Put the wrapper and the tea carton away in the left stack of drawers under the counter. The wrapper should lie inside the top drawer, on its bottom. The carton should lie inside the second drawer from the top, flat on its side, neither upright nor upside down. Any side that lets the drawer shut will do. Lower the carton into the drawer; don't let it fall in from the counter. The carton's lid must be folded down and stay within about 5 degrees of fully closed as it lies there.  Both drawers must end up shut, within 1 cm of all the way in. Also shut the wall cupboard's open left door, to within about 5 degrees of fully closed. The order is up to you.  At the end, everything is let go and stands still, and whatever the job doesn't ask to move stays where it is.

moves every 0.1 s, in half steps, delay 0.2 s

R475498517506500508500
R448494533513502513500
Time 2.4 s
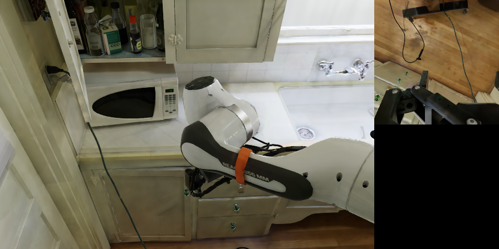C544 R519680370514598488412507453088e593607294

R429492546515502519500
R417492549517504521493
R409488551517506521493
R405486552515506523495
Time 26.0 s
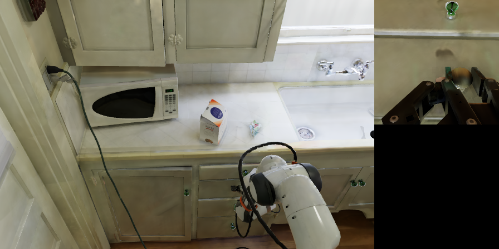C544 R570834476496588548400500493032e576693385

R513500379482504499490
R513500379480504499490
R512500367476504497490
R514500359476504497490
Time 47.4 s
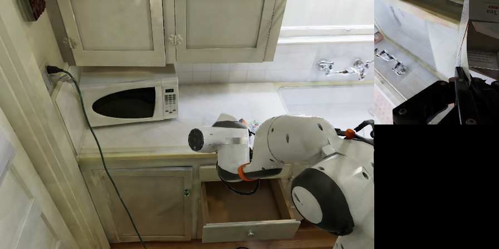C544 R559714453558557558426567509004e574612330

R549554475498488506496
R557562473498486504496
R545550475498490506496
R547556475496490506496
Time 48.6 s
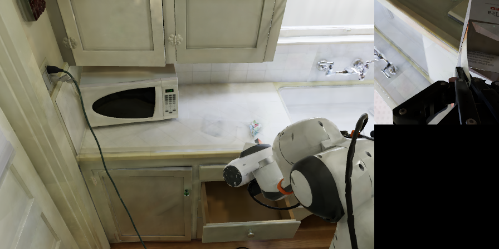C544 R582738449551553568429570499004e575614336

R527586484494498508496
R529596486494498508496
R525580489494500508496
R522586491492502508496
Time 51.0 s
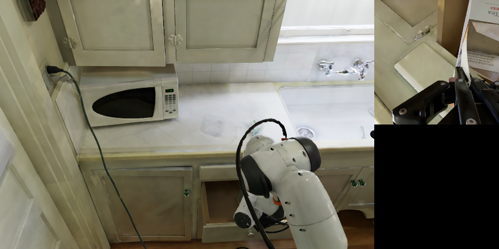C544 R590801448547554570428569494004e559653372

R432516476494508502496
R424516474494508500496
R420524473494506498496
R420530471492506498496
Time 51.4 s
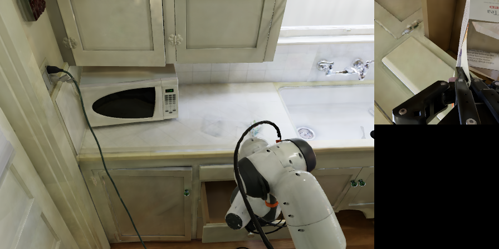C544 R579802448546555570426567495004e556655372

R424540472492506498496
R428546472492508498496
R456542474492508496496
R465546476492506496496
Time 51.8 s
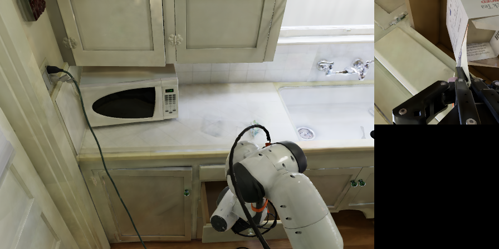C544 R565804447545554571426567496004e551657370

R471548478490506499496e495534512
R473548478490508499496e497534512
R483544479490508499496
R489544479490508499496
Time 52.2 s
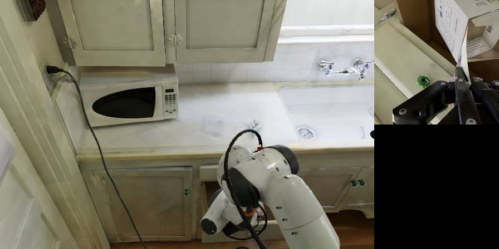C544 R558808447545554571426568496004e548661370

R495542478490508499496
R499540478490508499496
R501540478490508497496
R501538476490508497496
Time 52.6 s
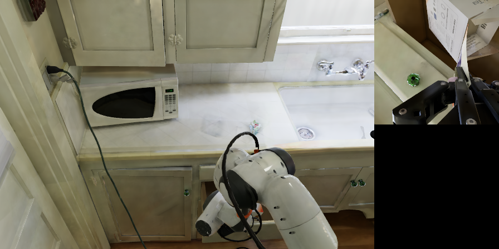C544 R554810447545554571426567496004e547664370

R503536476490508497496
R505536476490508499496
R507534476490506499496
R509530475490506497496
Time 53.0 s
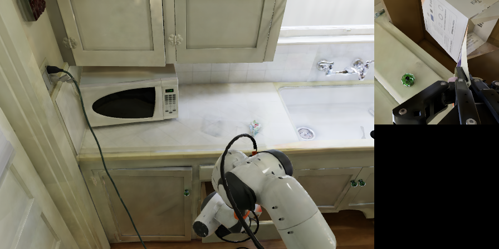C544 R552812447545554571426567496004e546666371

R511528475490508497496
R513526475490508497524
R513524475490508499524
R514522473490508499522
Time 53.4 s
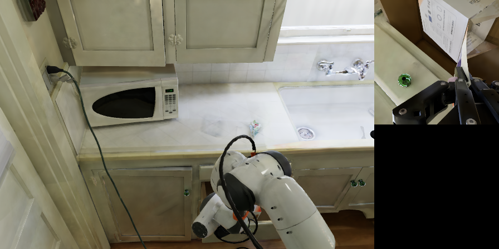C544 R551814447545554571426567496006e546667371

R514522473490508499513
R511520477490506499500
R505514484492504500500
R502508492
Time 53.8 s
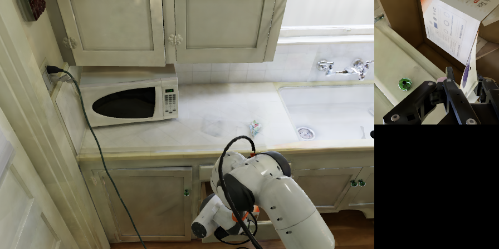C544 R553815445548555569427568496028e545668371

R500504496
hold
hold
hold
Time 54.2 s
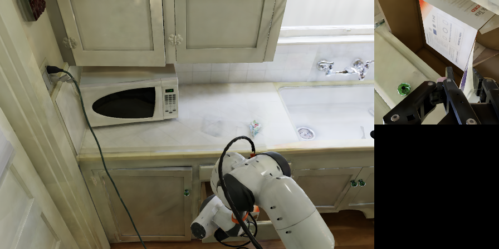C544 R553816444549556567427568496028e546668371

hold
R496498500
R498496500
hold
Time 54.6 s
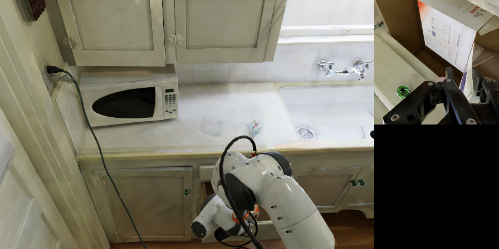C544 R553817444549557566427568496028e546668372

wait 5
R483476489492496500500
R467456476484492501500
R462438472476490503500
R470424468470490504500
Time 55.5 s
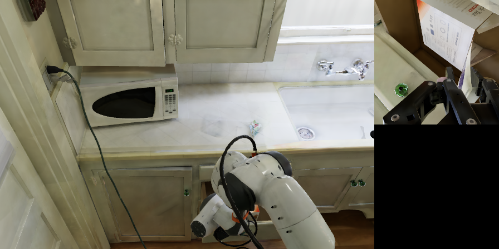C544 R550816444547559566427567492028e547665371

R505426486460490504500
R538432502454488505500
R551458517450486505494
R553482523448486505494
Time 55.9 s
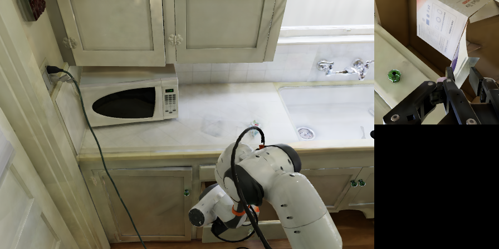C544 R546806443541571558426563475028e553656370

R531520522448484505485
R507550524448482505490
R477578525452482505487
R459600526456484505494
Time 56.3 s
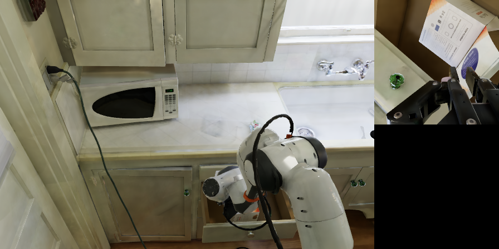C544 R554803447535585539427551453011e565652374

R463592518468490504495
R459600514472492502500
R457602513472494500500
R463588510476496497500
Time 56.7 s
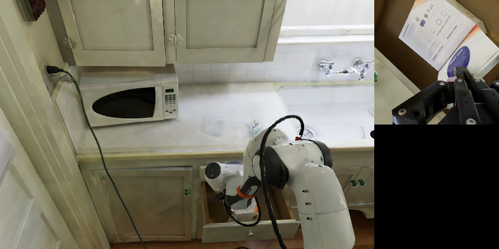C544 R548812451528593525430538439005e571660380

R469596510476488495490
R476606505474478494494
R488620501473468492500
R498628498475462491500
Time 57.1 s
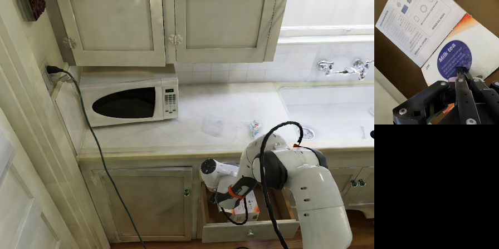C544 R542821453526595517436530429000e573671383

R512630495475460485500
R522628495477460481500
R530616496481470477500
R530604496485480477500
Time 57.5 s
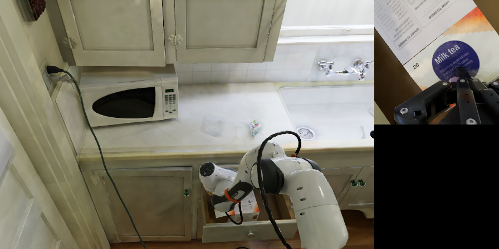C544 R543835453527596512455523414000e574685385

R526584497489488479500
R526568497495496478500e463580482
R526554497497500480500e461564482
R528544494499500480500
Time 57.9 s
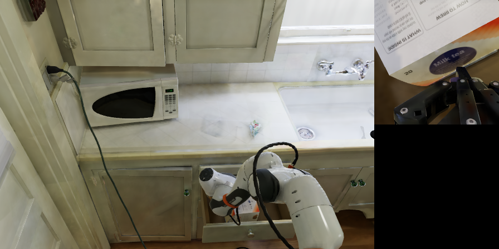C544 R547846454532594509465520409000e573696385

R524534493499500482500
R525530491499502482500
R527530490499504484500
R531530490499504484500
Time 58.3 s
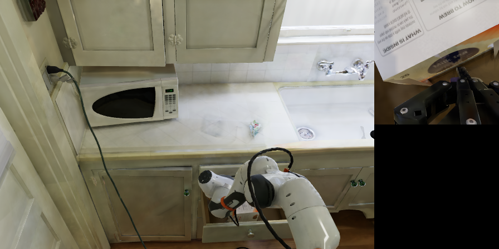C544 R549848454535593509467522408000e571700384

R531530488497504484500
R531530486497504482500
R525528487497502484500
R521526485499502486500
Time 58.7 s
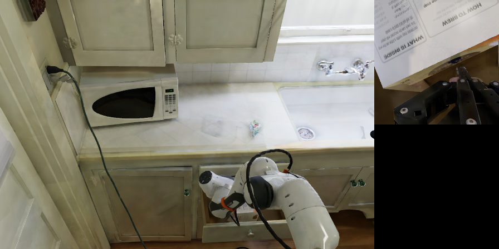C544 R552849455538592509467523409000e571701384

R517524485499502486500
R517524485499502488500
R515522485499504488500
R515522487499504488500
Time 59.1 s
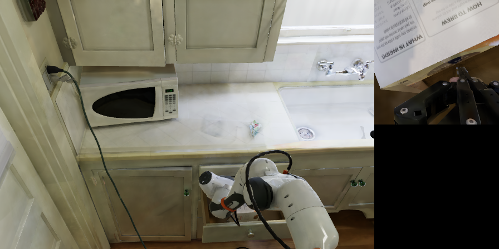C544 R553850455538592509467523408000e571702383

R511520487499504490500
R506516492500502494500
R502508498
hold
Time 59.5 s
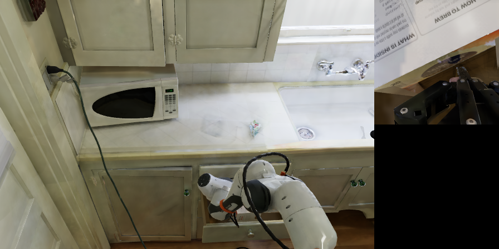C544 R555853453543590508468523408000e569704383

R500496504
R500494502
R500496500
R500496498
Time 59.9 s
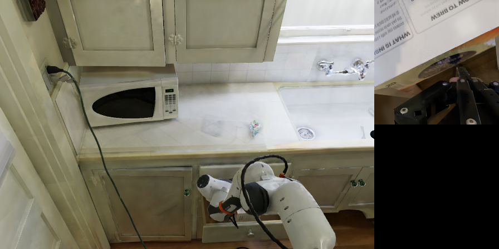C544 R555853453543590508468524408000e569705382

R500498496
R500498496
R500498496
R500498496
R500498496
R482470493
R463444488
R459420482502512506500
R463402478507524510500
R476394471507536516500
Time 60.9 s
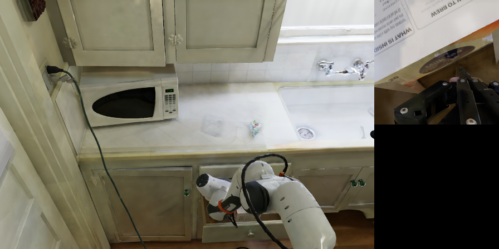C544 R551850454542590509465525409000e568701383

R488394465507542520500
R492396460509544525500
R494400458510546527500
R495404454510546529500
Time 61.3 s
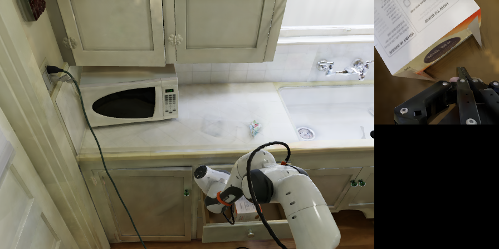C544 R548836453537593506447527420000e570688384

R493408450510546529500
R497414442512546529500
R498422436512546529500
R507432417510544527500
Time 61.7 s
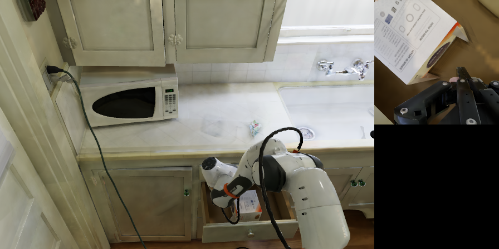C544 R547824449526596505426523437000e575673384

R514442403509542525500e518394469
R517454415507532520500e506414472
R523464411509530518500
R525470408509530518500
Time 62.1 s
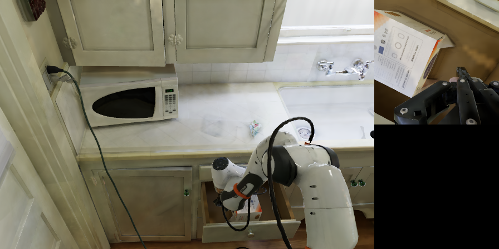C544 R549818439516599505411516456000e579662382

R523474411509528518500
R525476406511526517500
R525476404511528517500
R523476407511526515500
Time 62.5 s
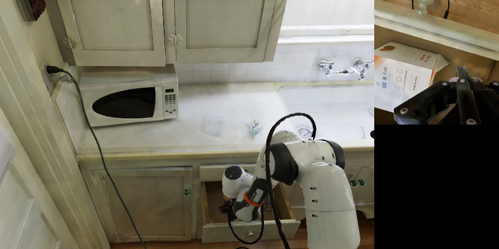C544 R554817427508599507404510473000e576655379

R519488407509528516500
R515502409509528518500
R506506430507520514500
R499540456504512508500
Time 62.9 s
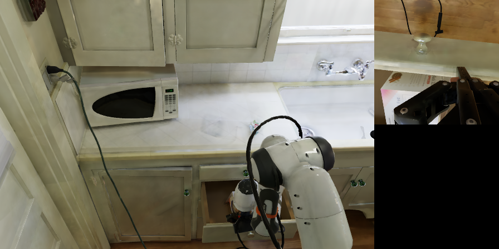C544 R559816415502599512401503489000e565655375

R495570482500504506500
R496578496e485582523
R495568518502498506500
R490554533504496508500
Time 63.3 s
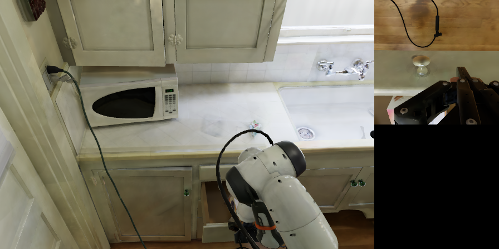C544 R560822409502599513400502495000e551661372

R484536543506494508500
R483522547506494508500
R482514563510494507500e529520522
R483510579512494507500
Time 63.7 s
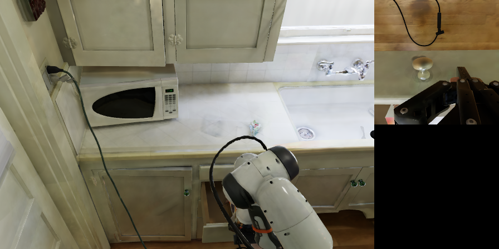C544 R561827414502599515400503497000e550668374

R482508603514494507500
R483506617516492507500
R481506625518492505500
R481506629520494505500
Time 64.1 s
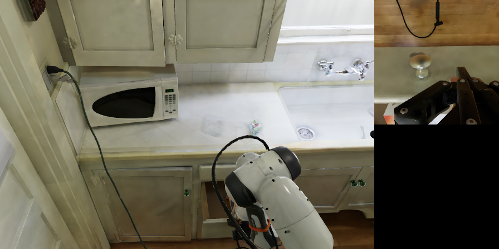C544 R560828423500598520400501497000e553670376

R481506629520494503500
R481508627518494503500
R483508625518492503500
R483508627518492503500
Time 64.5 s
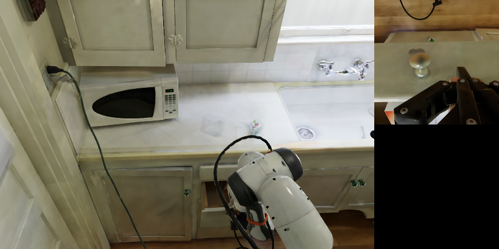C544 R559828438500596528400501497000e555673378

R483508625518492505500
R483508625520494503500
R483508625520494503500
R485508619518494503500e535556518
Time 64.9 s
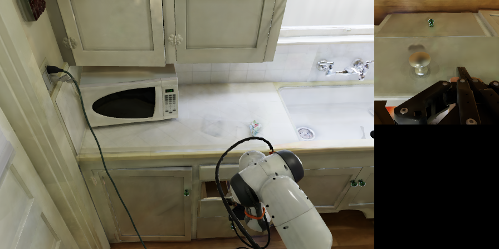C544 R558828453499593536400500497000e558678380

R487508589514492503500e533544516
R487508579512492503500
R488510569510492501500
R490510563508494502500
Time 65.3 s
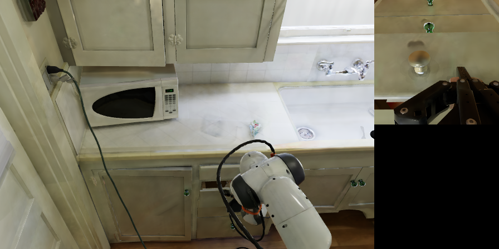C544 R557827465499591542400500497000e560683381

R489510551508494502500
R491510547506494502500
R491510545506494502500
R490510543506494502500
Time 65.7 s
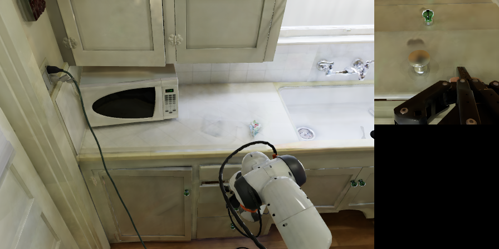C544 R556827471499589545400500497000e562686382

R490508541506494502500
R492508541506492502500
R492508539506492502500
R492508539504494502500
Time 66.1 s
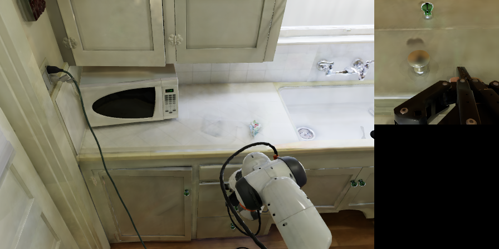C544 R556828474498589546400500497000e563687382

R492508533504494500500
R492508527504494500500
R493508522502494500500
R493508518502494500500
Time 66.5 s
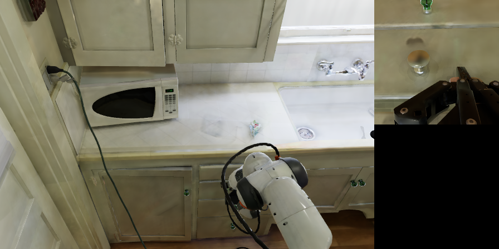C544 R556828477498588547400500497000e564689383

R495508518502494500500
R495508516502494500500
R495508514502494502500
R497506510
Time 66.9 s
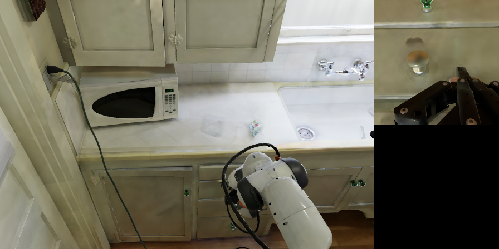C544 R556828478498588547400500496000e565689383

R498502508
R498498508
R498494508
R498494508
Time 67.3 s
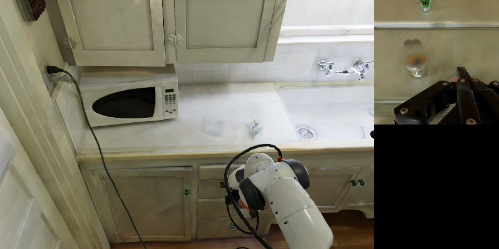C544 R555830478497588547400499494000e566691383

R498492508
R498492508
R498492508
R498492508
R498492508
R515474479498500500515
R531454452494500498515
R550430429490500499529
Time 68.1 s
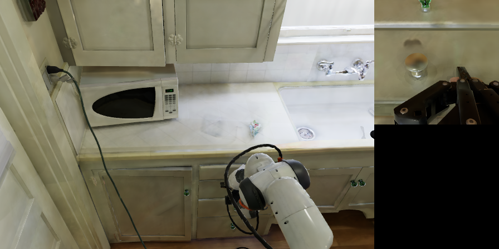C544 R555830478497588547400499494003e567690383

R561410406486500499519
R571394410488498499530
R575384420492498500523
R573386440496500502525
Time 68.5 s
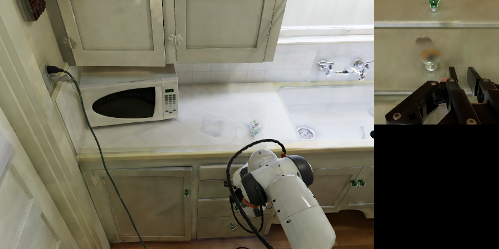C544 R563822475498589546400500494031e568682384

R566392456496500502516
R542420468496500502509
R521446475
R501470476494498502500
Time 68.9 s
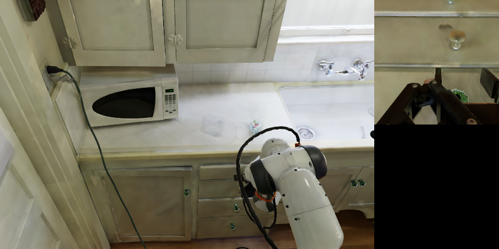C544 R574808477498588548400501495057e573671383

R492488466492498502500
R490494471492498500500
R493496474492500500500
R493496480494500498500
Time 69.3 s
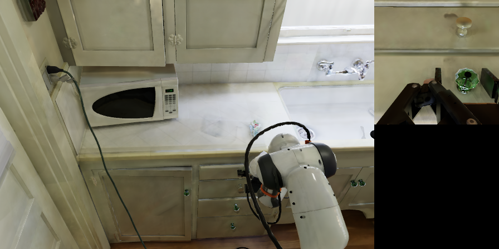C544 R575804478496587549400499494057e577667383

R495494482494500498500
R495496484494498498500
R493500482494498498500
R495500476494498500500
